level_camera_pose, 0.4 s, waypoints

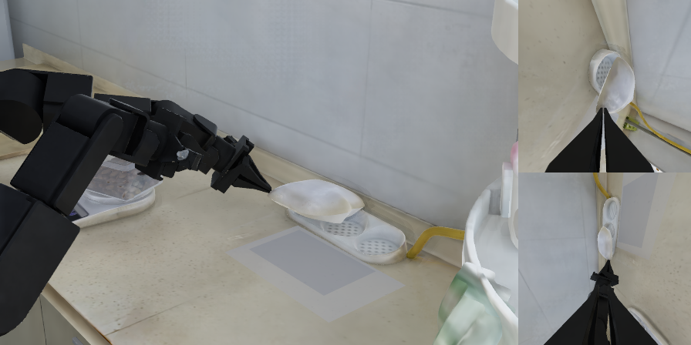R -93 422 1061, 68 49 54, -38 87 -31, 12. L 13 550 1234, 80 60 0, 60 -80 1, 2. Camera 621, 0 39 92, 100 0 0
R477605515568549554462587469012 L503638559580560500560420501002

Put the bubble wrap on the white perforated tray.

R477605515568549554462587469014 L502645559577564501564423501000
